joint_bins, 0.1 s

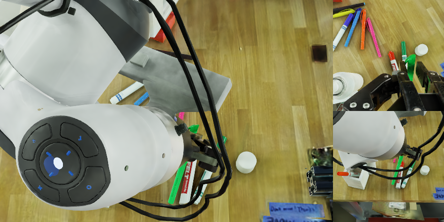R joints -15 12 -6 -137 77 169 71, 520 -230 196, 52 2 -85, 20 -97 10, 16. Camera 315 -365 810, 32 27 -91, 65 -76 0

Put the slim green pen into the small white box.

126 116 126 117 161 118 92 0
